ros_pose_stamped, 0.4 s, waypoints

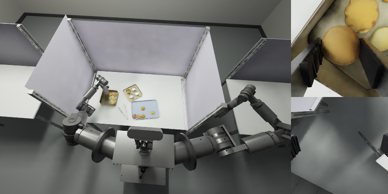R 291 -608 371, 1 0 -100, 64 -77 1, 96. L 584 497 53, 0 -1 -100, -75 -66 0, 39. Camera -146 -4 1428, 46 2 -89, 7 -100 1
right_pose: {position: {x: 0.2915, y: -0.6083, z: 0.3708}, orientation: {x: 0.940, y: 0.342, z: 0.006, w: 0.004}}
right_gripper: {position: 0.0960}
left_pose: {position: {x: 0.5836, y: 0.4966, z: 0.0532}, orientation: {x: 0.912, y: -0.409, z: 0.002, w: 0.002}}
left_gripper: {position: 0.0387}

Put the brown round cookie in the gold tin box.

left_pose: {position: {x: 0.5851, y: 0.5075, z: 0.0200}, orientation: {x: 0.914, y: -0.405, z: 0.000, w: 0.002}}
left_gripper: {position: 0.0372}
